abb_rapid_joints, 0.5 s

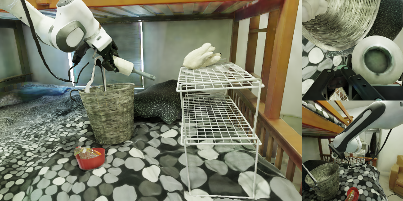R joints 73 21 -43 -111 31 171 57, 670 384 378, 65 30 -70, 49 53 69, 63. Camera 227 -480 506, 56 77 -30, 81 -59 -2
MoveAbsJ [73.0,20.8,-43.2,-110.8,31.2,171.3,57.3], vmax, fine, tool0;
g_MoveTo 63.2;

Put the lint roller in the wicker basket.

MoveAbsJ [75.7,22.3,-40.6,-100.8,39.8,161.6,78.7], vmax, fine, tool0;
g_MoveTo 23.2;
